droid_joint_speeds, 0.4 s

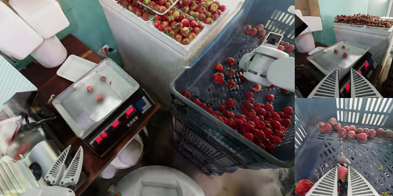R joints 44 -42 -125 -77 140 0 -50, 745 -376 152, 58 -35 -74, -47 -88 6, 22. L joints 131 14 -11 -162 -16 16 10, 331 265 224, 91 1 -41, 0 -100 -3, 27. Camera 286 -23 767, 40 11 -91, 8 -99 -9

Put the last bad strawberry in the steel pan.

[0.19, -0.09, 0.01, -0.13, 0.04, -0.11, -0.10, 0.82, 0.00, 0.00, 0.00, 0.00, 0.00, 0.00, 0.00, 0.77]
